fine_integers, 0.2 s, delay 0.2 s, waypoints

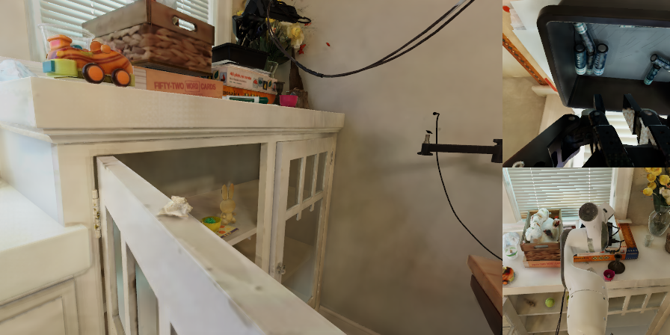R 819 -345 196, 58 -37 -72, 44 89 -10, 25. Camera 383 491 -33, 40 -89 -19, -91 -42 5
81904,-34496,19624,5007,23517,-3414,2550

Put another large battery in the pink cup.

82365,-35314,17304,4998,23549,-3383,2561
